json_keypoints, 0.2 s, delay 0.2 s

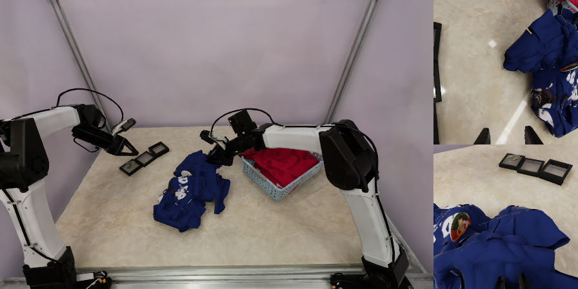R 387 34 119, 9 81 -58, 98 -17 -7, 11. L 405 315 145, 14 -72 -69, -65 -59 48, 29. Camera -166 -3 662, 76 1 -65, 0 -100 -2
{"right": {"points": [375.5, -62.4, 188.7, 371.7, 37.0, 119.9, 401.9, 31.9, 117.7]}, "left": {"points": [388.7, 401.3, 227.6, 388.9, 300.9, 157.3, 420.9, 329.8, 133.4]}}

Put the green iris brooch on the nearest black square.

{"right": {"points": [375.5, -62.4, 188.7, 377.0, 36.1, 119.5, 396.7, 32.8, 118.1]}, "left": {"points": [370.9, 314.8, 251.3, 345.9, 227.0, 169.5, 394.3, 233.5, 162.7]}}
